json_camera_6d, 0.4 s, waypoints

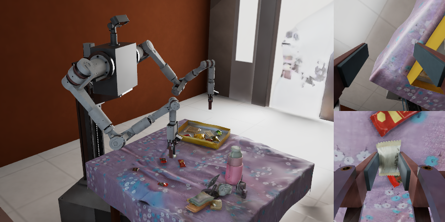R 30 246 1788, -1 94 34, -36 31 -88, 28. L 306 -28 2241, 0 94 35, -12 35 -93, 67. Camera 884, 0 -94 -34
{"right": {"position": [0.030, 0.246, 1.788], "rotation": [0.932, 0.130, -0.339, -0.363, 0.315, -0.877], "gripper": 0.028}, "left": {"position": [0.306, -0.028, 2.241], "rotation": [0.993, 0.039, -0.114, -0.120, 0.346, -0.930], "gripper": 0.067}}

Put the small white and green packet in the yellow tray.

{"right": {"position": [0.068, 0.170, 1.864], "rotation": [0.960, 0.076, -0.268, -0.277, 0.367, -0.888], "gripper": 0.024}, "left": {"position": [0.306, -0.028, 2.241], "rotation": [0.993, 0.039, -0.114, -0.120, 0.346, -0.930], "gripper": 0.068}}
